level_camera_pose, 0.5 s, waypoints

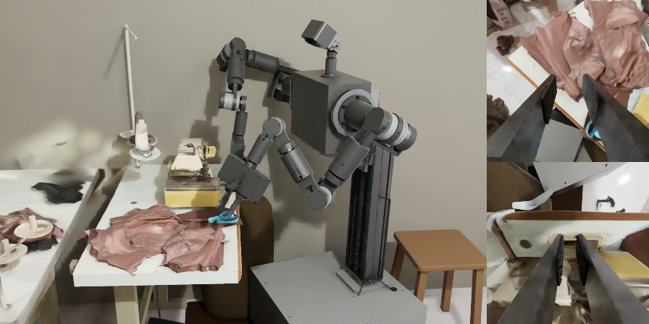R -41 764 1930, -14 99 -1, 4 0 -100, 13. L -55 707 1497, -48 87 -14, -70 -28 66, 30. Camera 845, 0 34 94, 100 0 0
R490691733486599499504500400013 L486677624452587486430472566030

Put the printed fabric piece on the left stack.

done
